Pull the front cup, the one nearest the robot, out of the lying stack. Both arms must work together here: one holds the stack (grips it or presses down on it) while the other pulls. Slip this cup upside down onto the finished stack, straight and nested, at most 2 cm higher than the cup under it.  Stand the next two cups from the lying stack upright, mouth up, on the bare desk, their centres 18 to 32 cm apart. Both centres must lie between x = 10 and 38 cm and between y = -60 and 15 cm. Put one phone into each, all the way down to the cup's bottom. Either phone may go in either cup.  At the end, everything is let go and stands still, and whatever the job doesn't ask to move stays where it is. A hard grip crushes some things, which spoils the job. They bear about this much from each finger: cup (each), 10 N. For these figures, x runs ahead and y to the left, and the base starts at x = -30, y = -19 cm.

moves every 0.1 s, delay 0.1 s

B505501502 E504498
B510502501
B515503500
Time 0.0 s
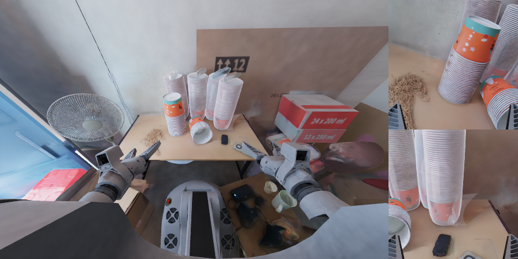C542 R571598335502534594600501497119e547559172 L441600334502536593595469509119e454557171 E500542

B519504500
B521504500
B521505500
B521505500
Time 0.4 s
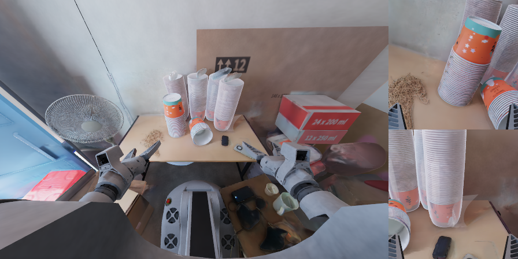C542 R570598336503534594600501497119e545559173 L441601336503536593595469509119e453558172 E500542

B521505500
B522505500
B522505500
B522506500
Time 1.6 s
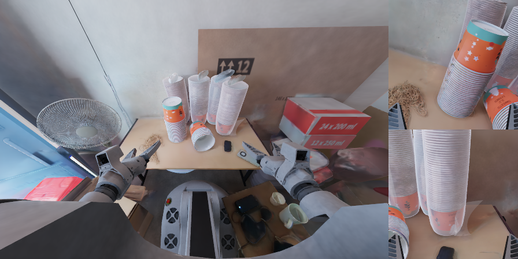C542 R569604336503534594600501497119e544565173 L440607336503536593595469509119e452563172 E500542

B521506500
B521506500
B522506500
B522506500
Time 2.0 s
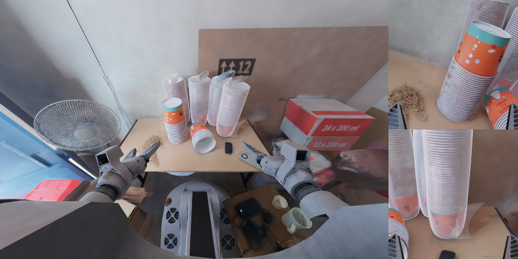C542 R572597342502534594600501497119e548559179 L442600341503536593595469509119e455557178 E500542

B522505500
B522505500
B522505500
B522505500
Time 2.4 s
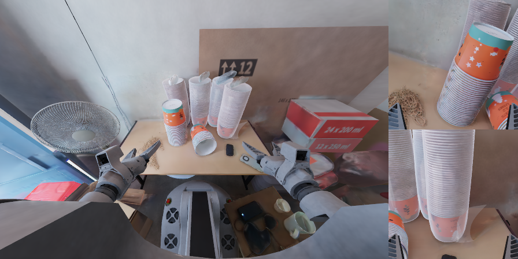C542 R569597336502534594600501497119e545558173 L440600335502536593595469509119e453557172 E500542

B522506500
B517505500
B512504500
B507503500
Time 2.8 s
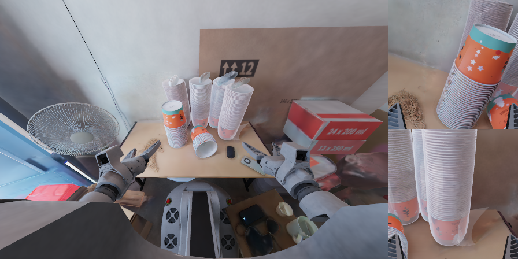C542 R569599335502534594600501498119e546560172 L440601334502536593595469510119e454558170 E500542

hold
hold
hold
hold
R497503502502498498460 L505501502501503504460
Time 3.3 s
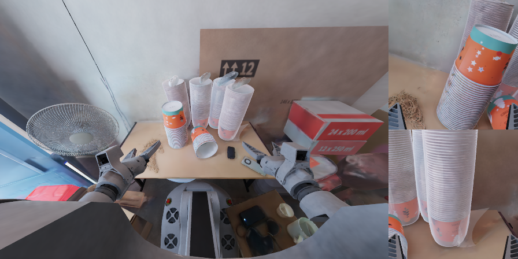C543 R571599334502534594600501497119e548561171 L442602333502536593595469510119e454559170 E500542

R494505504503495495460 L509503504503506507460
R491508506505492493460 L515504507505509510460e460501499
R490509508506491491460 L518505508505510513460e454503502
R488511508507491490460 L522505509505512515460
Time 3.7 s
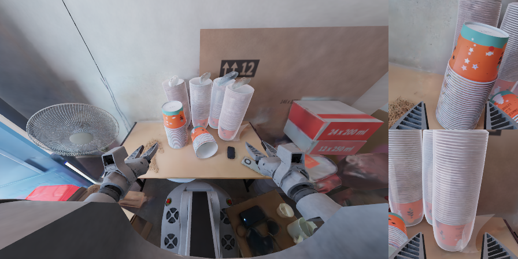C543 R569602336498530595600494504055e552562171 L445604335506533594598480501056e447560170 E500542

R487511509507490490474 L522505509506513515460
R486511509507490490489 L523504509506513515473
R487510509507490490500 L523505509506513515491
R487511509508489490500 L523504510506513514500
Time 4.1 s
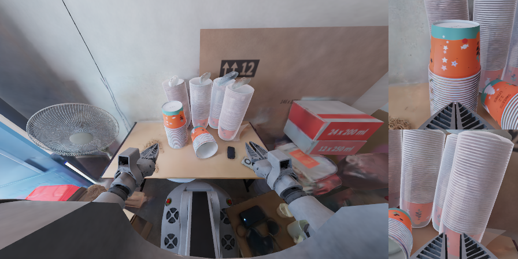C543 R564606339489522597597480516015e558567174 L453606338515529595599501484000e434563173 E500542

R488511510508489490500 L523505510506513514500
R487511510507490490500 L523504510506513515500
R487510509507490490500 L523505509506513515500
R487510509507490490500 L523504509506513515500
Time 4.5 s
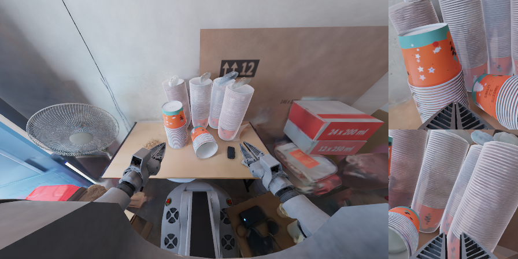C543 R559611343478515596590465526015e566574179 L461609342525526593592523469000e425567179 E500542

R487510509508489489500 L523505509506513515500
R487510509508489489500 L524505509506513515500
R488510509508490490500 L524505508506514515500
R488510510507490490500 L523505508506514515500
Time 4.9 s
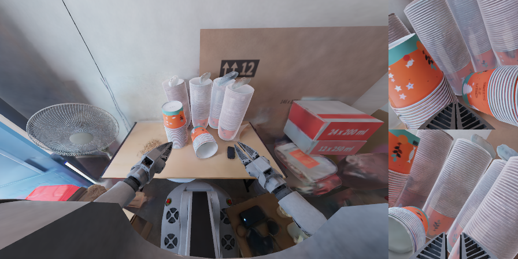C543 R554615346466509594580450534015e573581187 L469612345535526590579544457000e416571187 E500542

R487510510507490490500 L522505509506513515500
R486510509508489490500 L523505509506513514500
R486510509508489490500 L523505508506513515500
R487510510507490490500 L523506508506513515500
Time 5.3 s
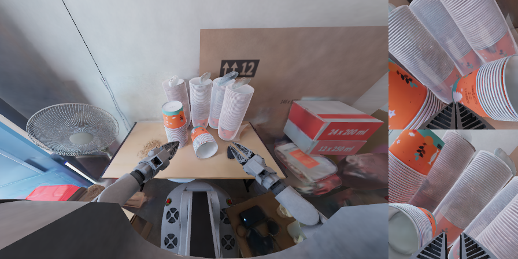C543 R549620349454506589567436539015e579586196 L477614349545527585559562449000e408574197 E500542

R487510509507490490500 L523505508505513515500
R487510509508490490500 L522506508505513515500
R487510509508490490500 L521506509506513515500
R487510509508490491500 L520507509506513516500
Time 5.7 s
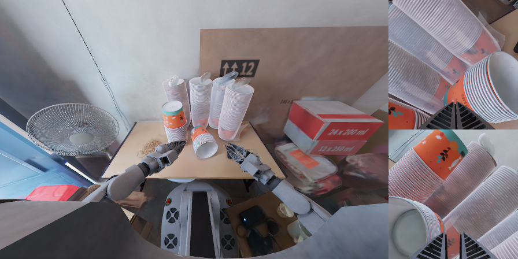C543 R544625352443505582551424540015e584591207 L486617352553531579536576446000e402576208 E500542

R487510509507489491500 L521506508506513516500
R488509510507489490500 L521505508506513515500
R489508510507491490500 L519505508505512514500
R493505506505494494500 L513503506504508509500
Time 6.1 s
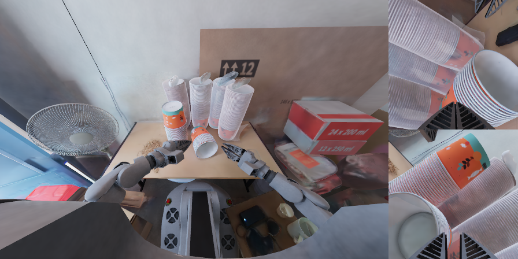C543 R540629356433506574535415538015e588594220 L494620355558538572510585448000e397577220 E500542

R494504504504495496500 L510502505504507508500
R493505503503495495500 L511504503503507508500
R493505504503495495500 L510503503502507507500
R494504502503495496500 L508503503502505506500
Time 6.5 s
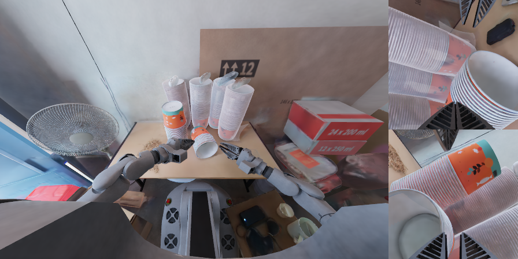C543 R537631358429507570526410536015e590595227 L498621357560541568496587451000e395577228 E500542

R497503501502497498500 L505503501502503504500
R497502501501498499500 L505503500501503503500
R496504500501497498500 L505504500501504504500
R496504500502497497500 L506503501502504505500
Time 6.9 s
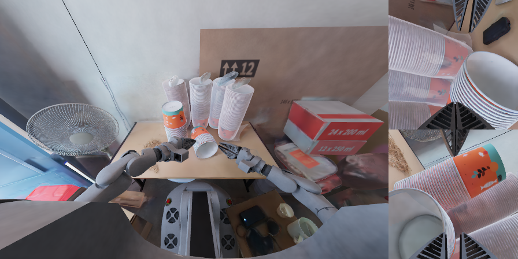C543 R536632359426508567522409534015e591596231 L500621358561543567490588453000e394577232 E500542

R496504501502497497500 L506503501502504505500
R496504500501497498500 L505503500501504504500
R498502499 L503503500500502502500
R499501498 L502503499
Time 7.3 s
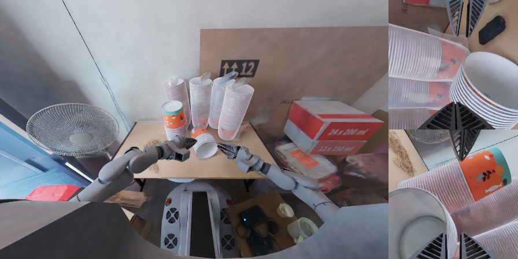C543 R535633360425509565518407533015e591596234 L501622358562544565484588456000e394577236 E500542

R498502498 L501503498
R498502498 L500502498
R499502498 L500502498
R499501498 L501502499
hold
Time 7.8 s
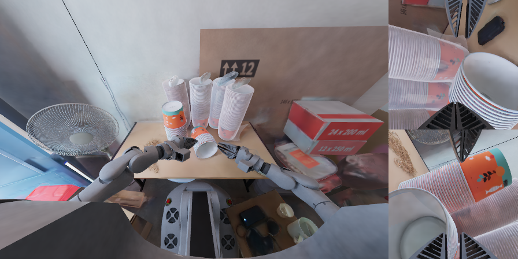C543 R535633360424509565518407533015e591596234 L502622358562545565483588456000e394577236 E500542

hold
hold
hold
R494501503 L505503505
R487502506 L510506510
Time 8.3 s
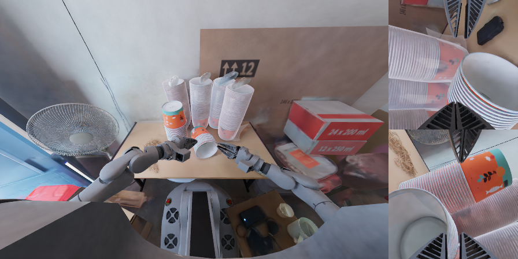C543 R534634359424509564518407533015e591596234 L502623358562545565483588455000e395578237 E500542

R481501511 L514507517
R478501514 L516508522
R480500516500502500500 L516508525501500500500
R484499515 L514507524
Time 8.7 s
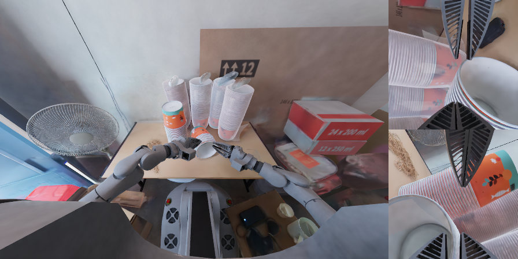C543 R528635362424509564517407534015e588597236 L508627362562545564482588455000e398582242 E500542

R490499510 L509503517
R495500509 L508502514
R497500509 L508504512
R498501509 L508504511
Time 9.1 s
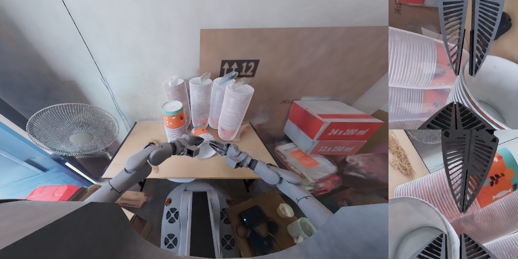C543 R523635366425509565518407533015e585598237 L513630369562545564482588455000e403586249 E500542

R499501506 L506501508
R500501506 L504501506
R500501506 L503503505
R500500506 L503503504
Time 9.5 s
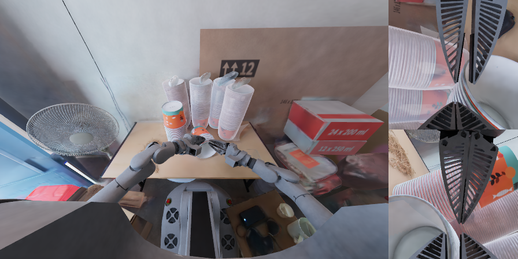C543 R522635368425509565518407533015e584599239 L515632371562545564482588456000e405587251 E500542

R500500505 L502503503
R500500503 L501504502
R501501502 L500503501
R501501502500500500490 L500503500
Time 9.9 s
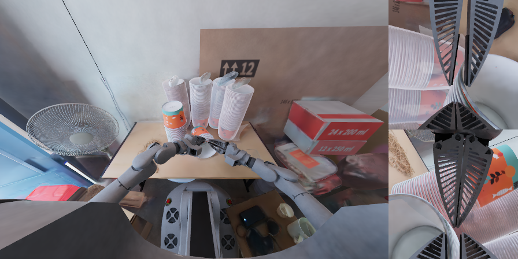C543 R522635369425509565518407533015e584599240 L516634372562545564482588456000e406587252 E500542

R501500502500500500490 L500504500
R500499502 L500504500
L500504499
L499504499
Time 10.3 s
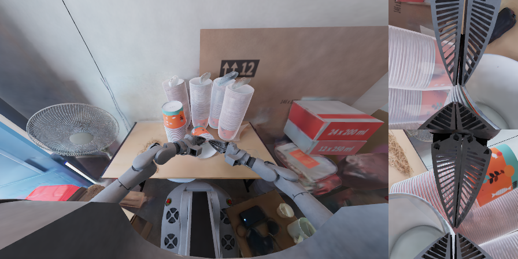C543 R522635369425509565518407533003e584599240 L516634373562544565483588456000e406588252 E500542

L499504499
L499503499
L499503499
L499503499
L499503499
L499503499
L499503499
L499503499
L499503499
L499503499
R502501496 L499503499
R503500491 L499503499
R504500488 L499503499
R504500488 L499503499
R504500491 L500503499
R503500495 L500503499
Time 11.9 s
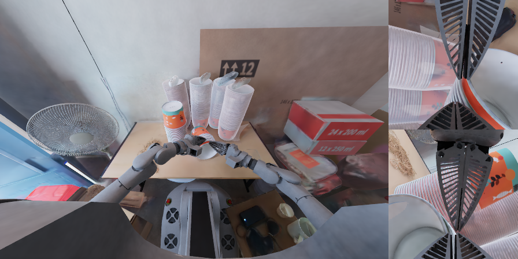C543 R522635365424509565517407533003e585598237 L516634373562544565482588457000e406588252 E500542

R502499498 L499503499
R502499499500501500512 L499503500
R502499499500501500512 L499503500
R502500502500501501508 L499503500
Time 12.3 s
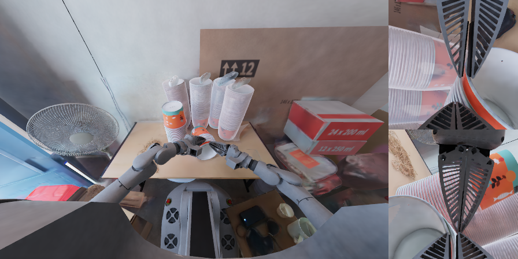C543 R522635364424510565517407533010e585598236 L516634373562544564482588457000e406588252 E500542

R502501505 L499503499
R500499505 L499503499
R498498504 L499503499
R497500504 L499503499
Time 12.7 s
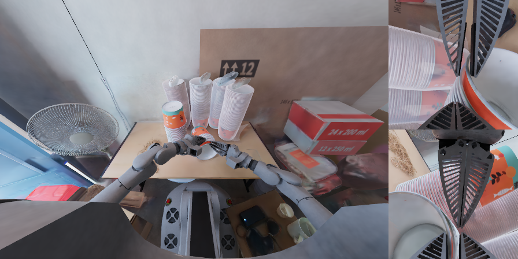C543 R523636366425510566518408534013e585598237 L516634373562544564482588457000e406588252 E500542

R498499503 L499503499
R498498502 L499503499
R498498501501499500492 L499503499
R498498501501499500492 L499503499
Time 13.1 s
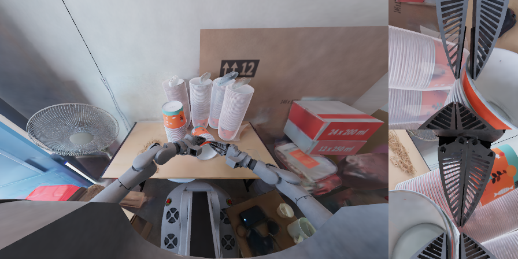C543 R523636367425509566518407533011e585598238 L516634373562544564482588457000e406588252 E500542

L499503499
L499503499
L499503499
L499503499
L499503499
L499503499
L499503499
L499503499
L499503499
L499503499
L499503499
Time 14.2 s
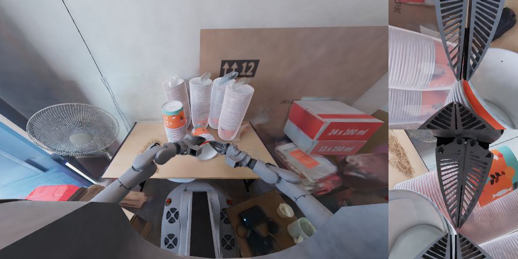C543 R523635367425509565518407533004e585598239 L516634373562544564482588457000e406588252 E500542

L499503499
L499503499
L499503499
L499503499
R501500498 L499503499
R502501496 L499503499
R502501494 L499503499
R502501494 L499503499
R502501496 L499503499
R502501498 L499503499
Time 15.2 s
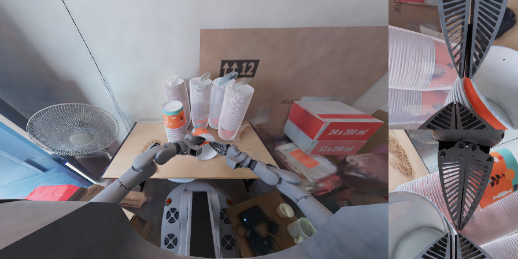C543 R523636365424509565518407533004e585598237 L516634373562544564482588457000e406588252 E500542

R502500499500501500511 L499503499
R502500499500501500511 L499503499
R502499500500501500508 L499503499
R502498502 L500502499
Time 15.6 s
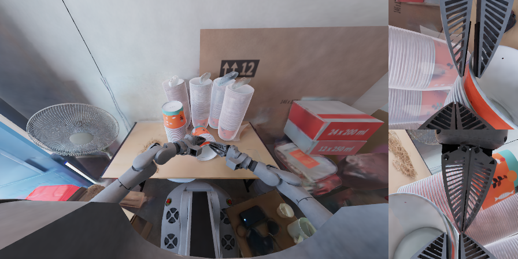C543 R522636364424509565517407533012e585598237 L516634373562544564482588457000e406588252 E500542

R500499503 L500502499
R499500504 L499502499
R498500505 L499502499
R497499506 L499503499
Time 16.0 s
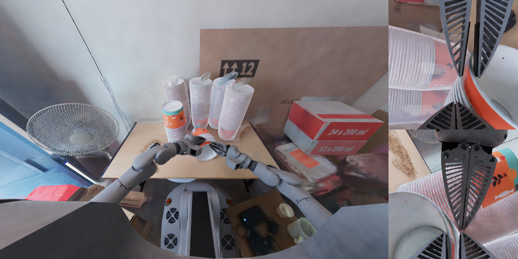C543 R523636365425509565517407533014e585598237 L516634373562544564482588457000e406588252 E500542

R497499504 L500503499
R498499502 L500502499
R498499502500500500491 L499502499
R498499502500500500491 L499502499
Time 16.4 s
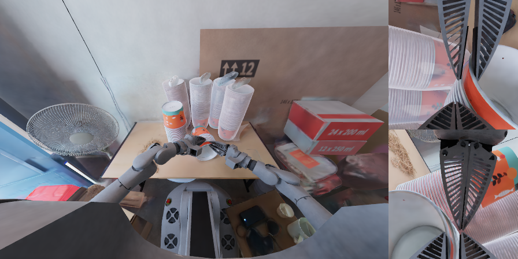C543 R522636366425509565517407533011e584598237 L516634373562544564482588457000e406588252 E500542

R498499502 L499502499
L500502500
L500502500
L499502500
